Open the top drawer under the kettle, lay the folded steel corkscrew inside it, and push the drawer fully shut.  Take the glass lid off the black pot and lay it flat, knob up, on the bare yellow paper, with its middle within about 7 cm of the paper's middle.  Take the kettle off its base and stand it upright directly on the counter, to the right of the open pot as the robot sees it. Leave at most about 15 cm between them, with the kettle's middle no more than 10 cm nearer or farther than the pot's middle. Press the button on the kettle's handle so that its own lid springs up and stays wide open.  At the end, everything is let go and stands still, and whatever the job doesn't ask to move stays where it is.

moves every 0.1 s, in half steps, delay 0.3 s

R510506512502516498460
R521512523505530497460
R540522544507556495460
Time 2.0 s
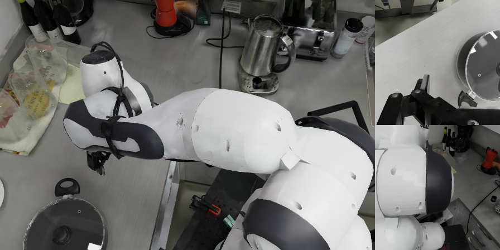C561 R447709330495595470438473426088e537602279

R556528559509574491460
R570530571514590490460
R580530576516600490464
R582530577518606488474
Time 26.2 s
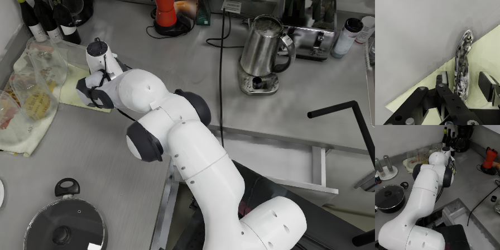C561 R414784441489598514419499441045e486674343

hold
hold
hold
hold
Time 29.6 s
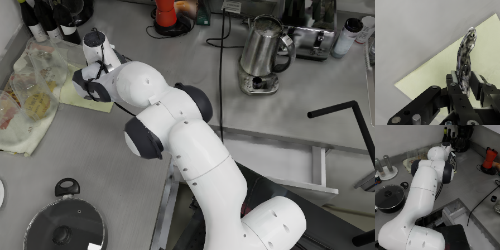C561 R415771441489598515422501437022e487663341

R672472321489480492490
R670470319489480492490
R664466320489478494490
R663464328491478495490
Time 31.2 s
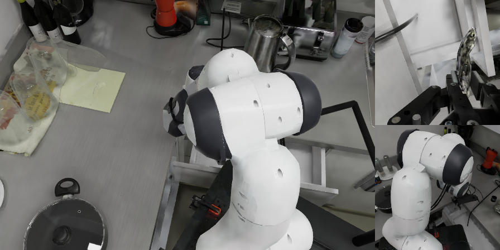C561 R510765385501600498457498410022e524612315

R672502457506472503490
R657526462508474501490
R642552468508476499490
R602596479511482496490
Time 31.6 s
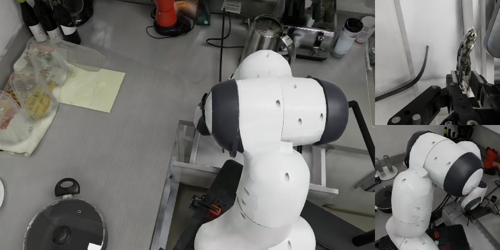C561 R539767381501600497470498405022e532611315

R568632490513488494490
R534654501513492496490
R517664509513496496490
R508658511508498497490
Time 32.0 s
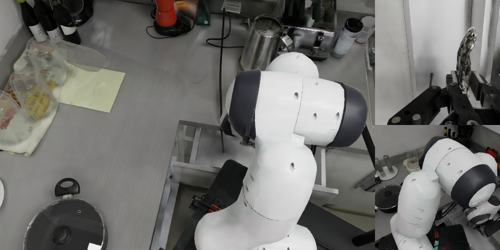C561 R561773378502600501480502402022e541615320

R506648511508500499490
R502636512506500499490
R502626514506500501490
R504612517
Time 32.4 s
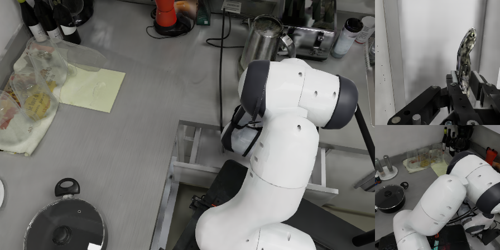C561 R566796378504600505482506402022e549631337

R503602519506498501490
R504582517506498501490
R500564516508498501490
R498550514508498501490
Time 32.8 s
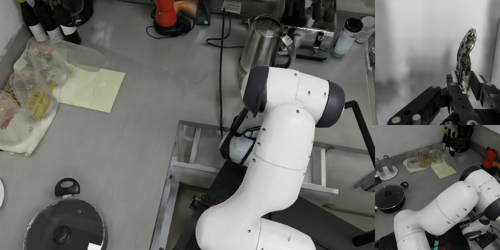C561 R567815378504600505481505402022e554649348

R496542512508498501490
R495524509506498501490
R493510509506496501490
R491498507506496503490
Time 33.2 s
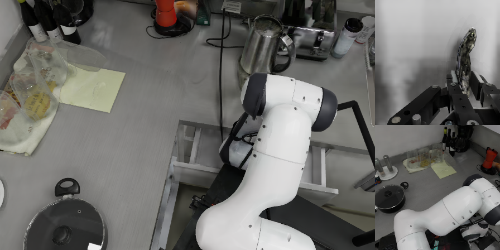C561 R568826379505600505481506402022e556660352

R491494505506496503490
R490492503506498503490
R490492503506498503490
R492492501506498501490
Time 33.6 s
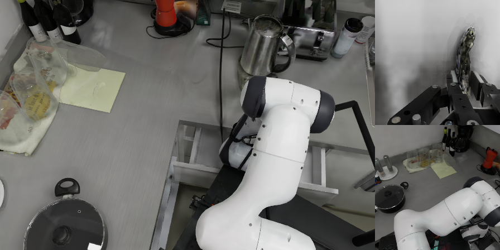C561 R568829380505600505481506402022e556664353

R492492499
R492492497
R495494495
R497494493
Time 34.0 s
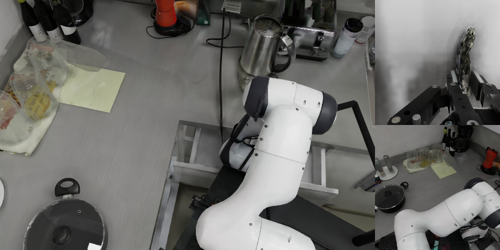C561 R568829381504600507482508402022e557664352

R501494494
R503494496
R502494498
R502494498
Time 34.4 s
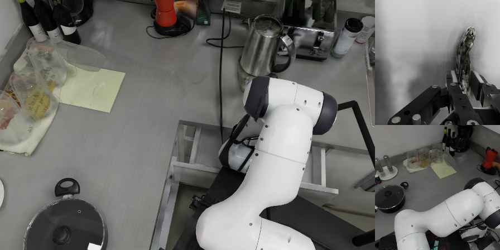C561 R567829381504600508482509402022e558664352

R502494498
R502496498
R502496498
hold
hold
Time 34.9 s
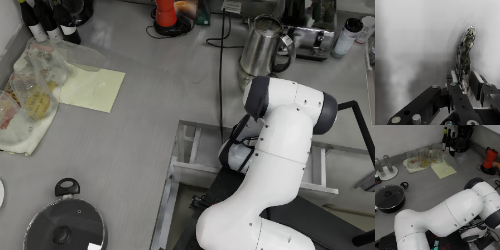C561 R567829381504600508482509402022e558664352

hold
hold
hold
hold
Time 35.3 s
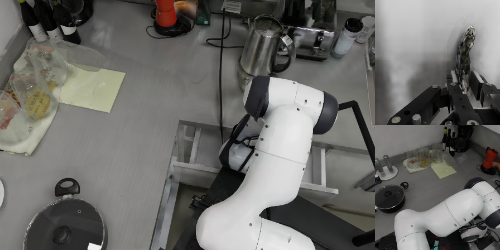C561 R567828380504600508482509402022e558663352

R500502500498500502517
R500502500498500502517
R500502500498500500517
R500502502500500500509
hold
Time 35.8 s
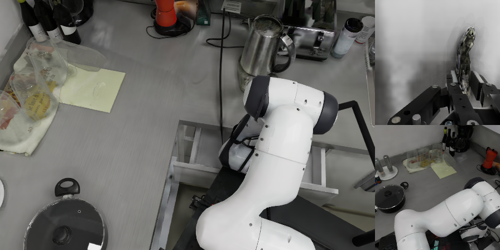C561 R567828380504600508482509402025e558663352

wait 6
R498472500
R494440497
R491400493
R486368484
R485342478
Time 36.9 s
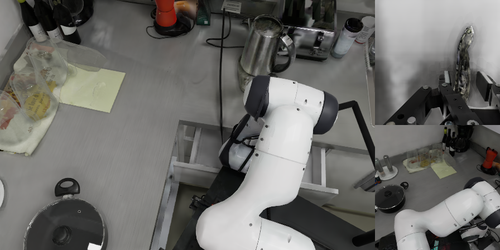C561 R567827381504600508482509402039e557661352

R486328472
R493324463496510499462
R503324454496522497462
R517358440499546496465
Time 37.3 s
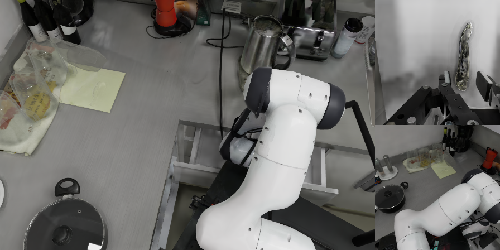C561 R566812382504599509482510402039e555648347

R527392429501566494475
R533428424501578494484
R539452425501584494494
R543464429501586494500
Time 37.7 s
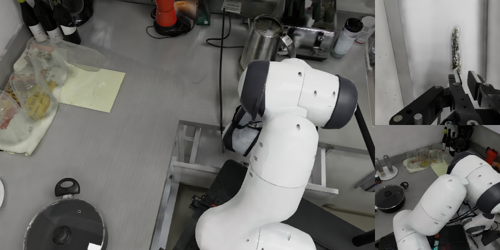C561 R568790378507600507468509406012e548628335

R544468434501588492500
R546468436503588492500
R545470438505588493500
R550476437507588495500
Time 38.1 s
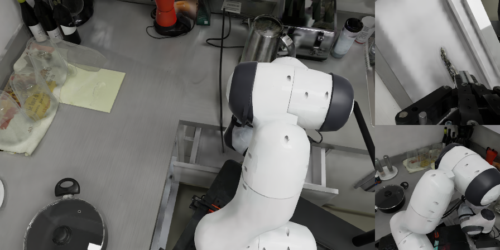C561 R575783367512599503432511428000e541621330

R556482433509588495500
R563490428511588496500
R569496427513588496500
R573502428515584496500
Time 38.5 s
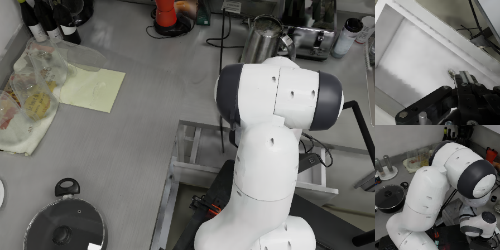C561 R583781358516599498407514465000e537620329

R577506428517582496500
R568520439515568494500
R558532450511556494500
R539550467507536495500
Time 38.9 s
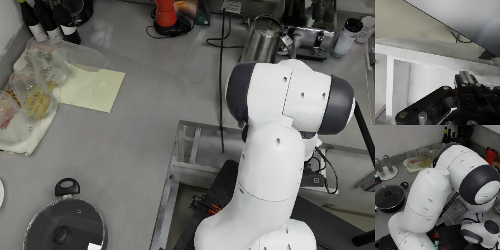C561 R592781348515599495402516510000e543620328

R525568481503520494500
R515560492501510494500
R510546499501504496500
R510528503
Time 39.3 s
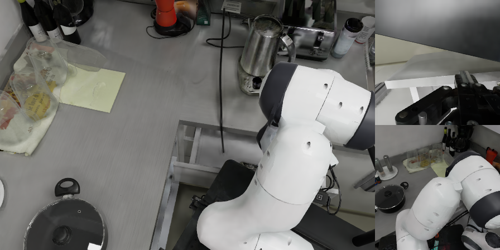C561 R599784340515599497408515537000e557622325

R511514506
R513508506
R514506504
R510506499
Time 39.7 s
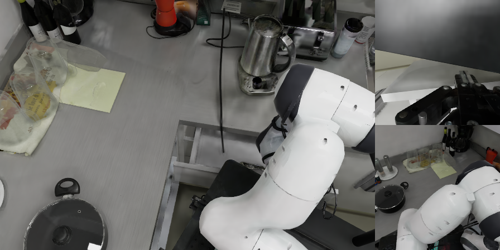C561 R599790339514599496409515540000e564627327

R507506497
R504504499
hold
hold
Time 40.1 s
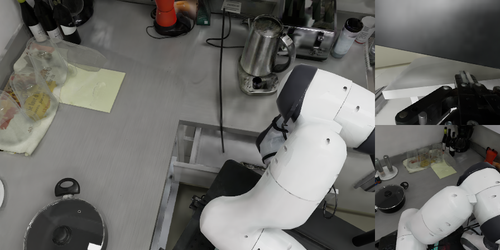C561 R600790340516599497410516540000e565628327

hold
hold
hold
hold
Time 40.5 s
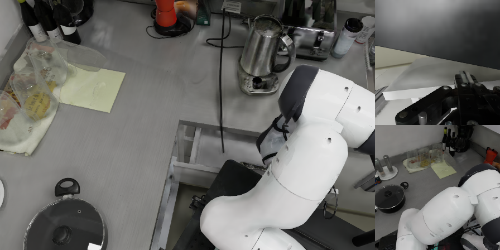C561 R601791340516599497410516540000e567629328

R498518500
R500536500
R500554500
R502568498
R504556499
R504538499
R506520515
R505508533
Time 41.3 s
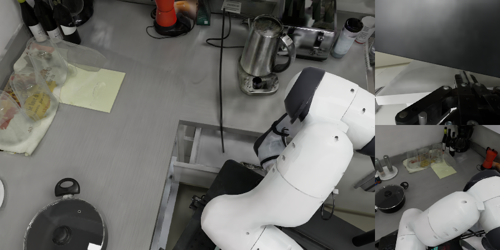C561 R600796340517599497409516538000e571633329

R501502551
R493502560500500500500
R487502575
R480500596502498498500
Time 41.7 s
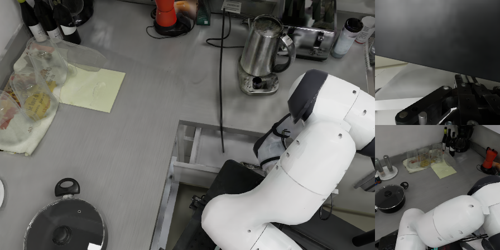C561 R601800342517599497409517538000e573638332

R478500612504496499500
R474500622506496499500
R476500620506496499500
R480500612506496499500
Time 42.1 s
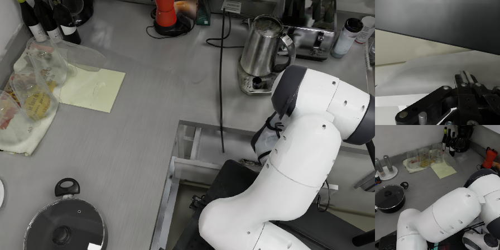C561 R600800348518598496409518537000e565638337

R488502583
R494502552
R474504510501508506500
R453504475498512512500
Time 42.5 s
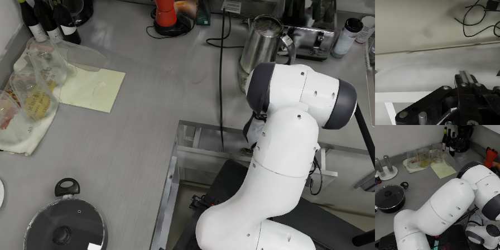C561 R596800363519598499407518533000e554639342

R421504460495512518500
R397502455497512522500
R388496465499510522500
R390490476501508520500
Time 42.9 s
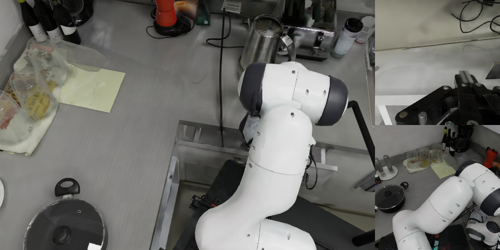C561 R592801366517598500407516534000e551640344

R427482485502506514500
R461478488503506508500
R488478488501506504500
R496480487
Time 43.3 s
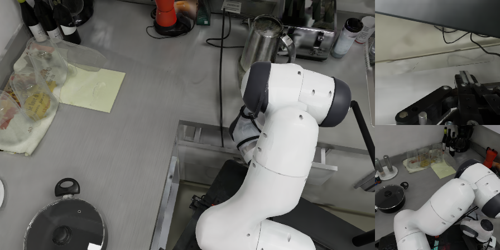C561 R577804362507600498407508536000e552639343

R497480490
R494482489
R493484491
R495488495
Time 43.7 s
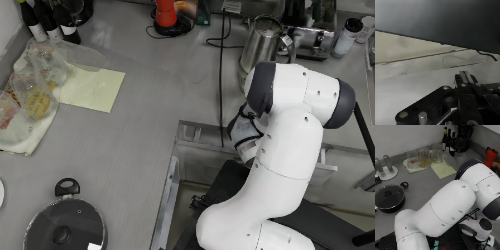C561 R574803362505600499407506537000e553638342

R496492497
hold
hold
R500504500
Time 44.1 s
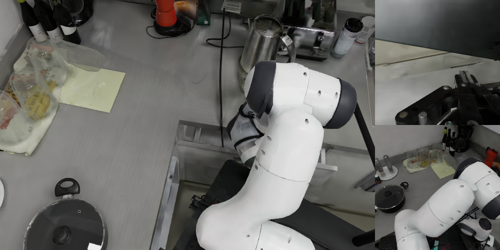C561 R573801361505600499408505539000e553636341

R500504500
R502504500
R504504501
R504504501
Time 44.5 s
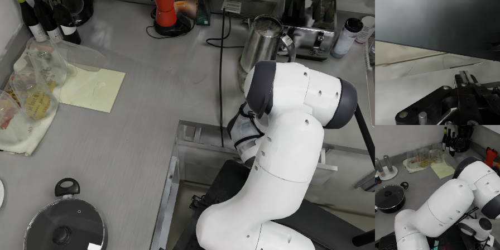C561 R573801361505600499408505539000e553635340

R504504501
R504504503
R504504503
R502520502
R499536504
R497552506502500502500
R497564506
R501554506
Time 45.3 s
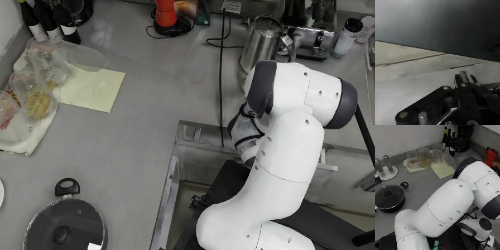C561 R573801361504600498408504538000e554636340

R503540507
R504526527
R503516547
R505510563503494496500
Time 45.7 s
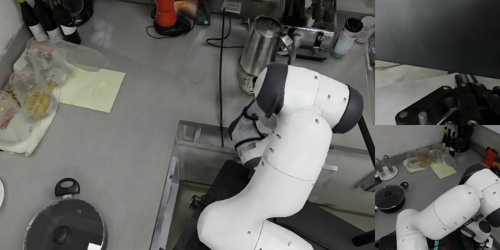C561 R572807360502600498408503540000e559641342

R504510569503492496500
R503508579507486495500
R503506591511480494500
R505504606519478493500
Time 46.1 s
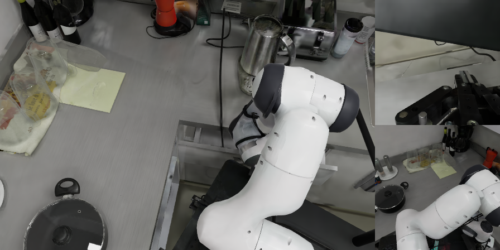C561 R574808365502600499407502538000e558643343

R510504613526478490500
R514502613532480489500
R516504610536484489500
R516504595534488491500
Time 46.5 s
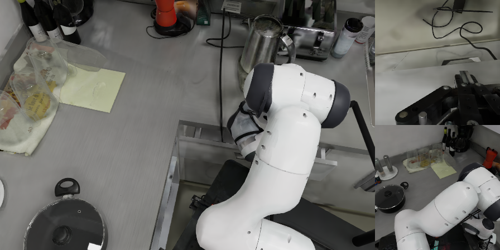C561 R574808373504600503405503530000e556644345

R514506581531490492500
R510506570527492494500
R505506563523492493500e541542496
R501506561523494495500e530540500
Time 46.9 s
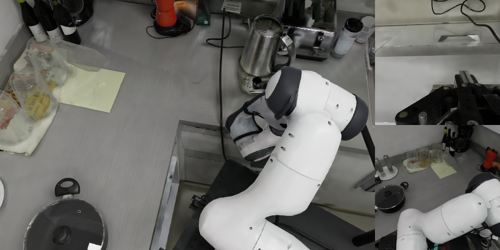C561 R576808384507598517403503523000e567648342

R499504561523494495500
R496502554519498497500
R496502544514502498500
R493502537512502500500
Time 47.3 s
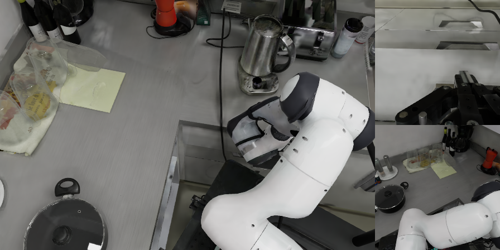C561 R578808389508596526402503518000e574652340

R491500535510502499500
R491500533510502499500
R491500533510504499500
R489500531510502499500
